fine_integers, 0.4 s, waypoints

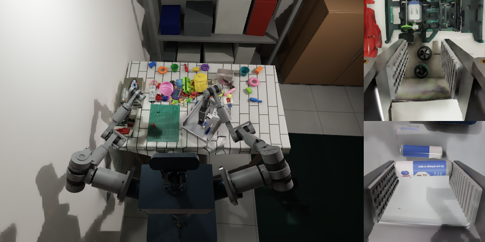R 471 -155 56, -1 -1 -100, -88 47 0, 49. L 515 368 78, 4 33 -94, 100 -9 1, 31. Camera -200 -37 1321, 47 2 -88, 0 -100 -2
47107,-15480,5579,16048,-26888,38,4859,51541,36794,7764,-21379,-19531,-3689,3105

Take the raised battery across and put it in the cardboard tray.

47138,-15502,9775,16042,-26890,37,4166,51528,36794,7748,-21377,-19530,-3689,3286
